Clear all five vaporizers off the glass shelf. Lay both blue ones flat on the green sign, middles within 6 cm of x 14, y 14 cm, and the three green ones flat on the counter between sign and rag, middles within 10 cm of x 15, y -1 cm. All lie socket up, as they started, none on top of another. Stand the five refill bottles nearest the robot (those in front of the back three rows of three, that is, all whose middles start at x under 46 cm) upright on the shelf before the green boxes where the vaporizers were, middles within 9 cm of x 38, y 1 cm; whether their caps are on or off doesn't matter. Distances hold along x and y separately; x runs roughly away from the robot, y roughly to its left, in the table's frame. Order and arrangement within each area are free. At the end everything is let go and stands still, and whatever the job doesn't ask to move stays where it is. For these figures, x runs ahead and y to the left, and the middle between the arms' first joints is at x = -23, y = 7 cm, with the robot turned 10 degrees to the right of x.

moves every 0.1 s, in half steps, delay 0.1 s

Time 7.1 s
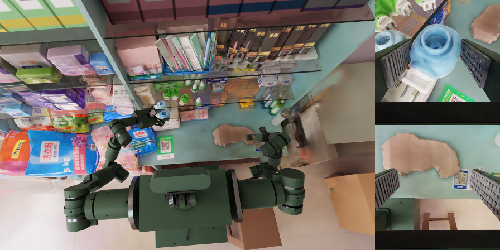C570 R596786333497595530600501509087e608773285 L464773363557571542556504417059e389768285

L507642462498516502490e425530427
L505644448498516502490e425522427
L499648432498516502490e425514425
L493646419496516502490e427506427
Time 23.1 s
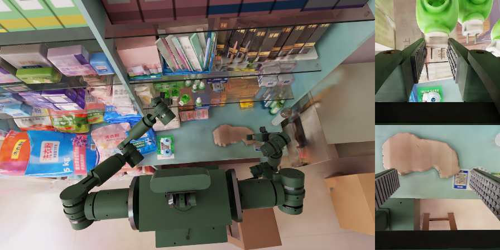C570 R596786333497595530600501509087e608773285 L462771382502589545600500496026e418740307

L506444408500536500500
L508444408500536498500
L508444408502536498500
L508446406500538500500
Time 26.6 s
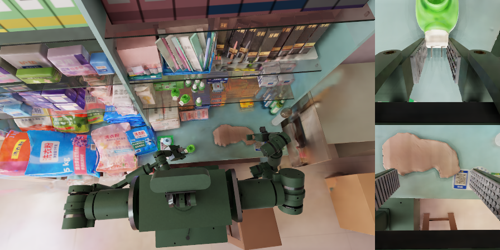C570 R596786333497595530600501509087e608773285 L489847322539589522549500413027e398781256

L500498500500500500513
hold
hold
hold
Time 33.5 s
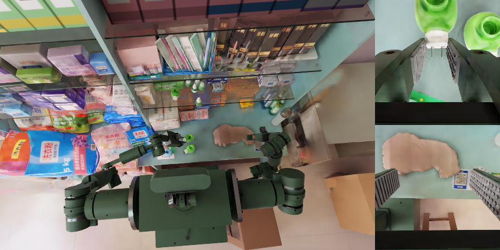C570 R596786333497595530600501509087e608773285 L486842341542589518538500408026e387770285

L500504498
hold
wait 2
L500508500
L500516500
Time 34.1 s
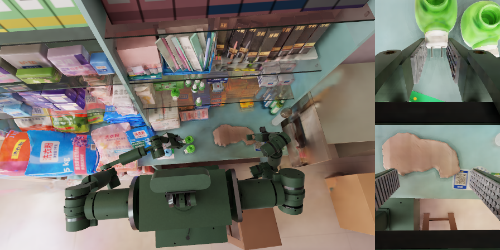C570 R596786333497595530600501509087e608773285 L486844339542589517538500407026e387771283

L500514500e522518469
L500510500e529524462
L502508494498500500516
L500502498500500500516
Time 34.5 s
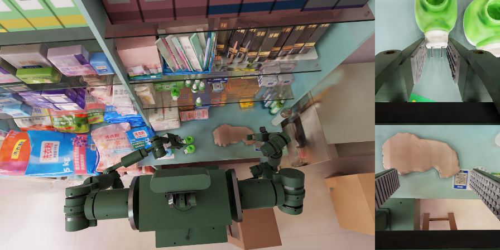C570 R596786333497595530600501509087e608773285 L486846339542589517537500407027e390773279

L500500500500500500513
hold
hold
hold
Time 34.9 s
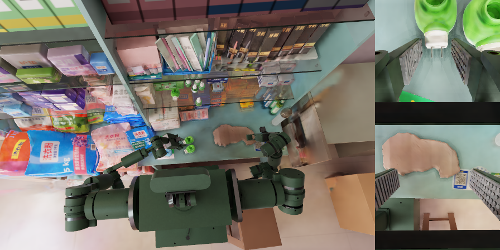C570 R596786333497595530600501509087e608773285 L486847339542589517537500407039e391773278

hold
L496478500500494502500
L490456499500486502500
L490430503498476502500e540516469
L485412509498468506500e564514466
L493408516498466502500
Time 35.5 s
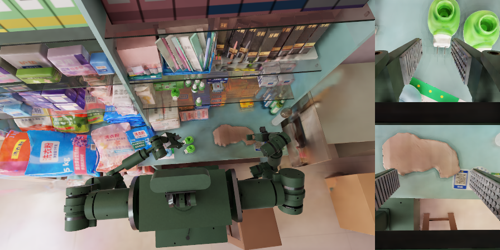C570 R596786333497595530600501509087e608773285 L483835340536591522550501414039e396775275

L490410523498466502500
L490412531498466502500e572484509
L491412538498466500500e578478509
L493414542498466500500
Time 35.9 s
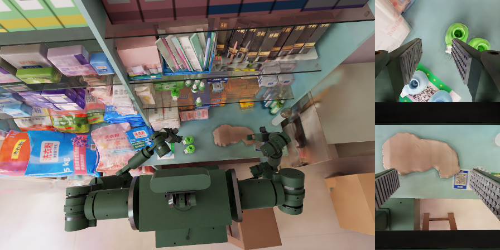C570 R596786333497595530600501509087e608773285 L480815346527592528572501430039e409772277

L493414550500466500500
L492416556500466498500
L494418562502466498500
L495420568504466500500
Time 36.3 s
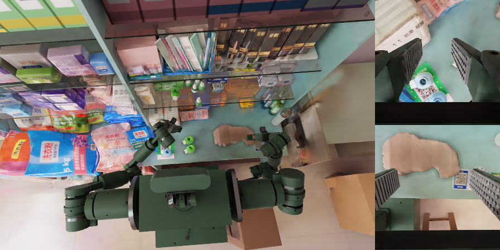C570 R596786333497595530600501509087e608773285 L477797357519592534588500452039e421763284

L495422570502466498500
L495424574504466498500e514428565
L495426578506466498500e501424568
L493438574506472500500
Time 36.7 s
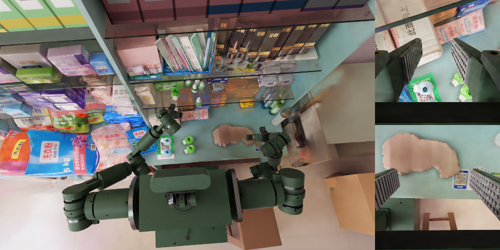C570 R596786333497595530600501509087e608773285 L476781372509591540597500478039e428749296

L498452562506476500500
L499466546506482498500e492454534
L500474534504488500500e482460535
L497486520502494502500
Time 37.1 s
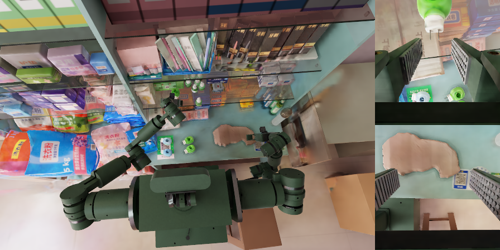C570 R596786333497595530600501509087e608773285 L476772384503590544600500494039e429737304

L500496504
hold
hold
L502508506
L501516512
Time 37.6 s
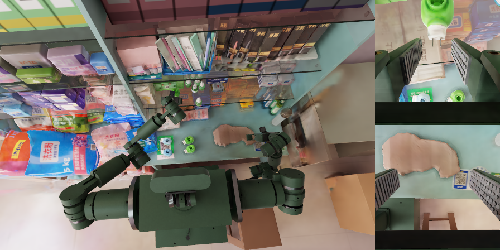C570 R596786333497595530600501509087e608773285 L476771386501589545600501496039e428735306

L499518514
L499520514e473496516
L499520512e469494518
L495518516
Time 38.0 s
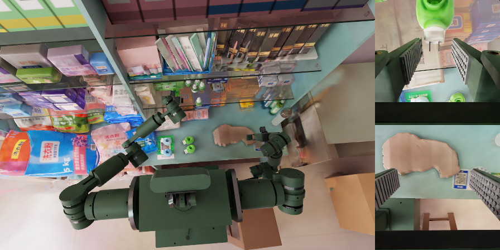C570 R596786333497595530600501509087e608773285 L476775389502589545600500495039e425734307

L499514512
L499510508
L500506504500500500480e487498507
L500502500500500500480e487498507
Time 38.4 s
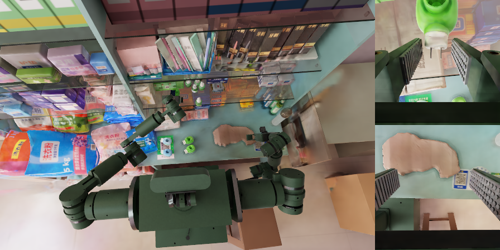C570 R596786333497595530600501509087e608773285 L476778391502589545600500496036e424734309

L498498500500500500486
L500500500500500500494
L500500500500500500494
L500500500500500500494
L500490498500500500504
L500482494
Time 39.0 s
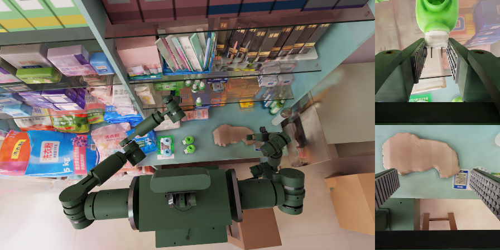C570 R596786333497595530600501509087e608773285 L476778391501589545600501496026e423733309

L504472474
L503464456
L505454432500516500500e480516501
L508444410500534498500e470522502
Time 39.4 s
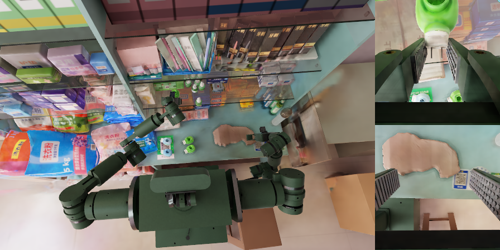C570 R596786333497595530600501509087e608773285 L476771383503589545600501493026e423734309

L506446408502538500500
L508446408502536500500
L508444408500536498500
L506444408498536500500
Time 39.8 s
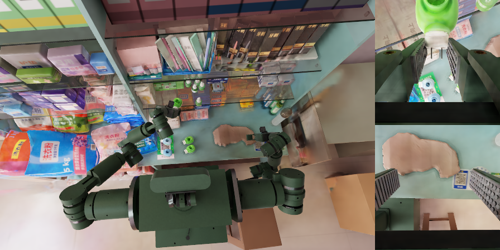C570 R596786333497595530600501509087e608773285 L477758363515589543594500465026e420737309

L508444406500538500500
L510442406502538498500
L505468450500520500500
L503494492e496492506
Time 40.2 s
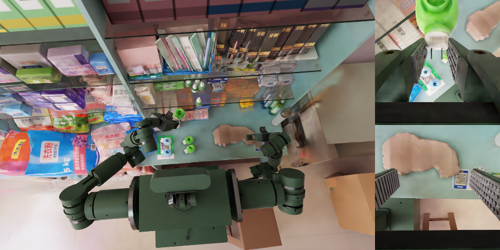C570 R596786333497595530600501509087e608773285 L479747344526589537582500442026e423735308

Le492496505
hold
hold
hold
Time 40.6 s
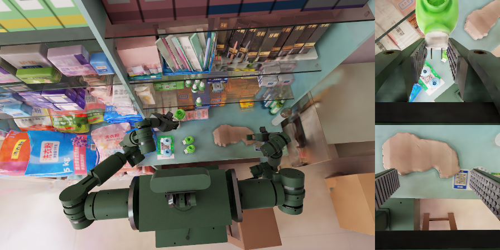C570 R596786333497595530600501509087e608773285 L479746343526589537581500441026e422734309

L502504502e496502500
L509518509500502500500e490510499
L515538515498506500500e480520497
L519558521498508500500e470530496
L522576528498510500500e462536493
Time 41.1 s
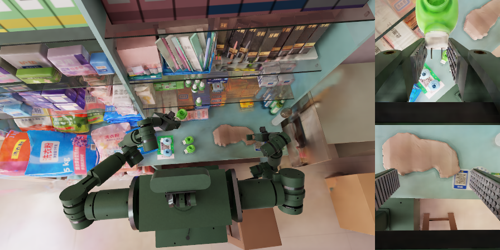C570 R596786333497595530600501509087e608773285 L482752346528589535579500439026e419737309

L522592530496512500500e457542489
L520608529496512500500e451546485
L514622529498514500500e445548480
L506634526500516500500e441550476
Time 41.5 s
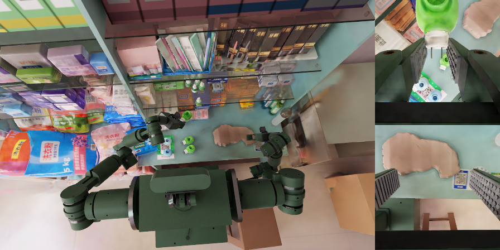C570 R596786333497595530600501509087e608773285 L488773352532589531572498431026e409746306

L499644520500514502500e442548474
L489648511498514502500e444542470
L482648503500516502500e444540468
L476642496502516502500e444536466
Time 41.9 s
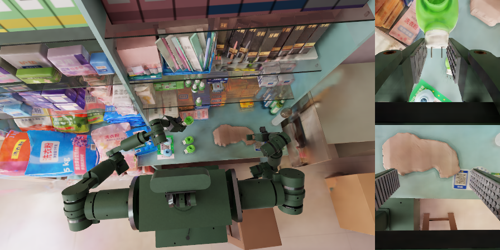C570 R596786333497595530600501509087e608773285 L488804357536589527563498423026e397756300

L471634490500514502500e448532466
L467622484500512502500e454526467
L467606480502512502500e458522471
L469586480502510502500e466516476
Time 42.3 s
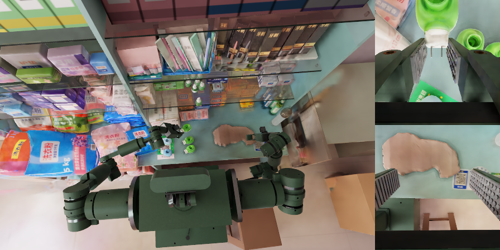C570 R596786333497595530600501509087e608773285 L482832355538589524554500416026e386763293

L475562484500506500500e475512482
L485536489e485506489
L494512494e496502496
hold
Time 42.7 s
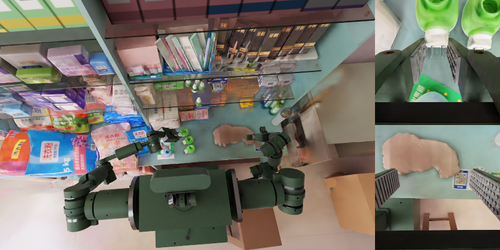C570 R596786333497595530600501509087e608773285 L478843352539589523551500414026e381765290

hold
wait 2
L500510500
L500518500
L500514500e520522473
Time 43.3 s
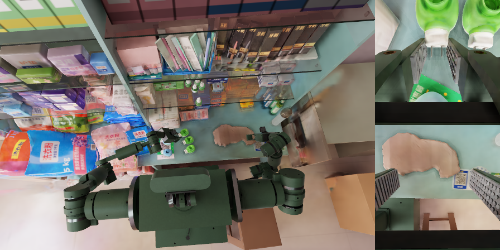C570 R596786333497595530600501509087e608773285 L478845352539589523551500414026e382766289

L500510500e526528466
L502506496500502500516
L500502498500502500516
L500500500500500500513
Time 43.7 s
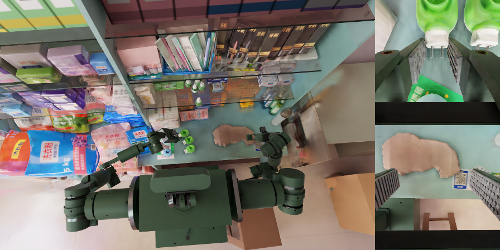C570 R596786333497595530600501509087e608773285 L478847352539589523551500414033e385769285

hold
hold
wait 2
L496480498500494502500
L490462495498488502500
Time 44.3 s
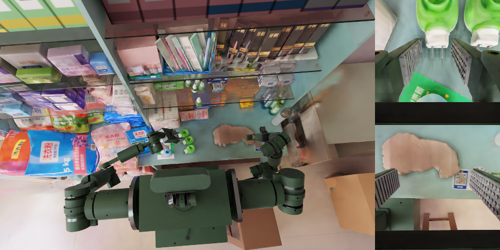C570 R596786333497595530600501509087e608773285 L478846352538589524552501414039e385769284

L475442484498484500500e509524462
L458428475498482502500e509532449
L452434467498482502500
L446436468500486500500
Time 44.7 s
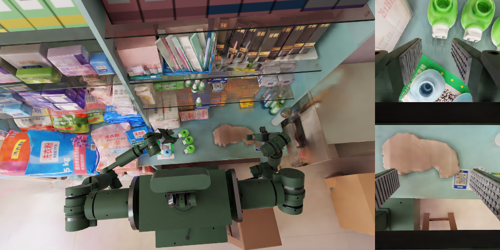C570 R596786333497595530600501509087e608773285 L471832347533590527562500421039e385773278

L442440466498488500500
L440444464498488502500e501518460
L438446464500490502500e507520454
L439448460498490500500
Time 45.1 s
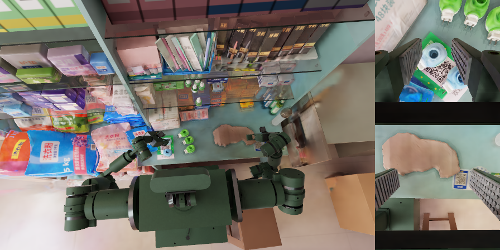C570 R596786333497595530600501509087e608773285 L457819340530591529569500428039e382776272

L436446462498490500500
L436446464500492502500
L450460473500494502500e503508480
L465472480e513510481
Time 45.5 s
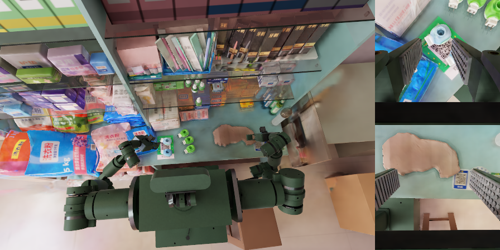C570 R596786333497595530600501509087e608773285 L443807332527592530574500433039e379777268

L485486489
hold
hold
hold
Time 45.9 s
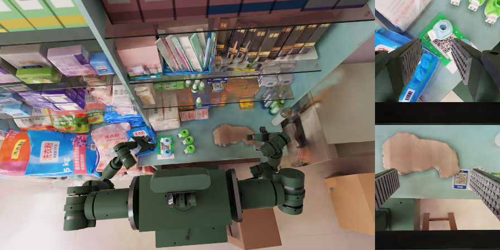C570 R596786333497595530600501509087e607773285 L440804330527591530574500433039e380778266

R483498515502498502500e494498506
R438492554510494505500e475496518
R385480597517488509500e452490533
R339464624523484512500e435482546
R307448633529480510500e422474551
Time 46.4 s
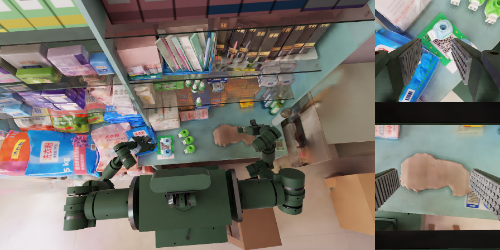C570 R577783349489591539599505516087e600771290 L440805330527591530574500433039e380778266

R289434626534476506500e417468549
R286424606536476504500e417464543
R308422577536478504500e430466531
R350434550528482502500e446472522
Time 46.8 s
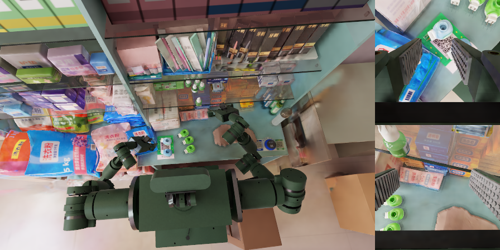C570 R532768376476577559594503534087e583765299 L440805330527591530574500433039e380778266

R412460526516490501500e467480514
R469484508506496500500e488494503
R496498500
hold
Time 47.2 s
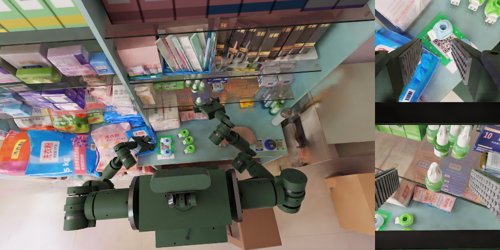C570 R516760381471570565591500540087e577761302 L440805330527591530574500433039e380778266

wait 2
R496508506500500500460
R493516514500500500460
R495518514500500500464
R495518514500500500483e525498510
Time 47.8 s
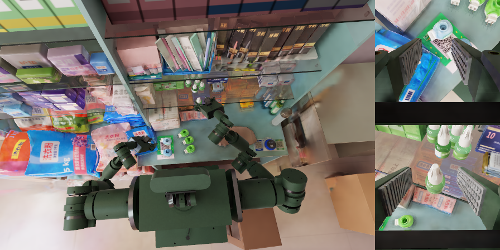C570 R514762383471570565591500541050e577762302 L440805330527591530574500433039e380778266

R497512508e525494516
R499510508500500500505
R495512512
R497512508
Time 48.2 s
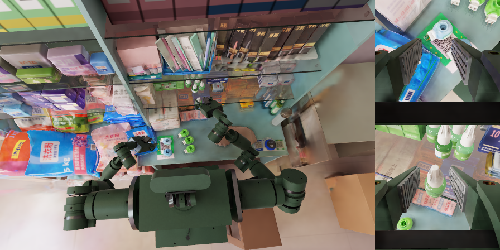C570 R513765385470570565591500541040e581761303 L440805330527591530574500433039e380778266

R497512508
R497512508e514496507
R497510508e513496509
R499506508
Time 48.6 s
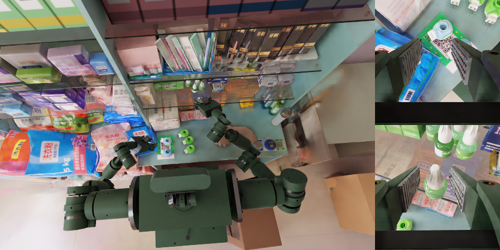C570 R513768387470570565591501541040e582761303 L440805330527591530574500433039e380778266

R498508506
R498508506
R500506504
R500502500500502500475
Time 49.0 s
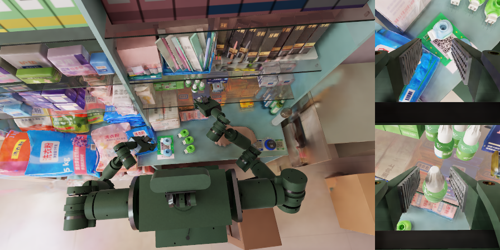C570 R512769388470570565591501541040e583761303 L440805330527591530574500433039e380778266

R500500500500502500475
R500500500500500500482
R500502500500500500492
R500502500500500500492
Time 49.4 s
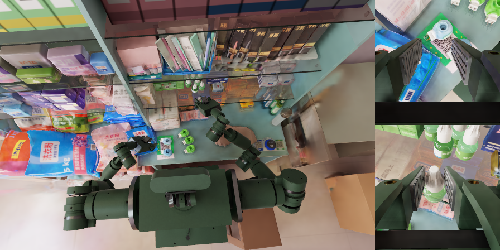C570 R512769388471570566592500540025e583761303 L440805330527591530574500433039e380778266

R500500500500500500491
R500494500
R500490498
R498480496e501486516
R496472494e497482520
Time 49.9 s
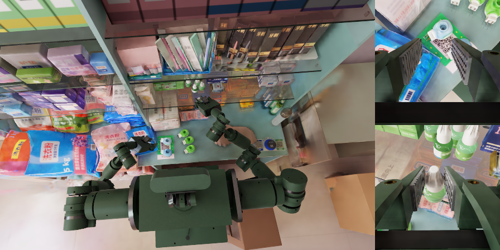C570 R512768388471570565592500540025e582761304 L440805330527591530574500433039e380778266

R498482498
R498494500
hold
hold
